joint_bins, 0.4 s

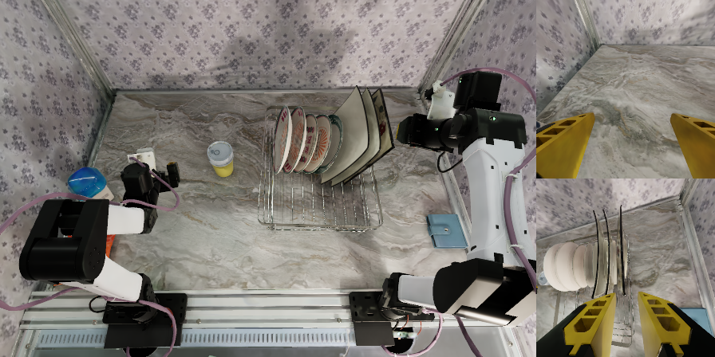R joints -13 77 84 -62 -16 1, 335 -329 275, 60 15 -79, -7 -97 -24, 26. L joints -1 90 21 42 -10 -3, 376 337 70, 87 18 -45, 19 -98 -4, 93. Camera -111 -4 852, 50 0 -87, -1 -100 -1

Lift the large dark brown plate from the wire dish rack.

125 134 129 125 124 127 69 128 128 128 128 128 128 255
